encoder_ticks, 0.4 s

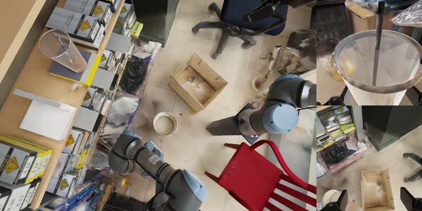R joints -71 -53 -112 -78 81 17, 370 -366 1008, 48 -1 -88, -1 -100 0, 87. L joints -73 -214 -85 54 145 -63, 275 475 79, 0 85 -52, 100 2 3, 88. Camera 280 116 1410, 15 -14 -98, -67 -74 0
1235,1451,768,1164,2968,2238,87,1213,-392,1078,2665,3698,1335,88

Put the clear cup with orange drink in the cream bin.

1235,1451,768,1164,2968,2238,87,1216,-396,1084,2670,3700,1342,88
